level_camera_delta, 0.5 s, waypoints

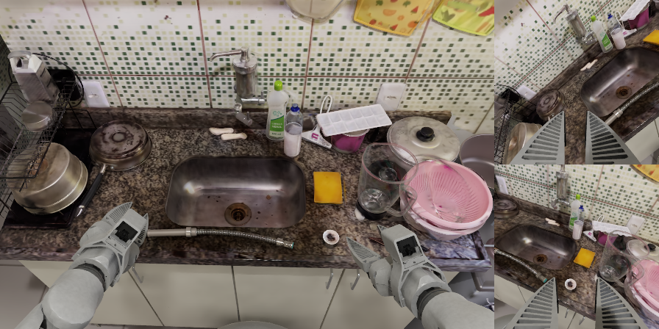R 231 756 394, -15 61 78, 94 -15 30, 61. L -262 729 444, 2 56 83, 75 54 -39, 32. Camera 1030, -2 79 62, 100 3 0

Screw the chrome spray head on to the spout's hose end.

R498544541479466478501 L502529552483557582501
